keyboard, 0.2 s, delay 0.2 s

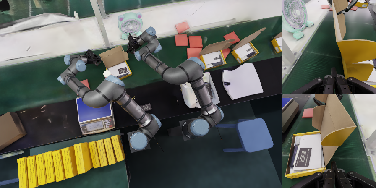R -114 1328 729, -68 71 -19, -27 0 96, 0. L -332 1348 666, 69 64 33, 43 0 -90, 0. Camera 1485, 1 97 25, 100 -1 0

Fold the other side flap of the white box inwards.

R> a2 s2
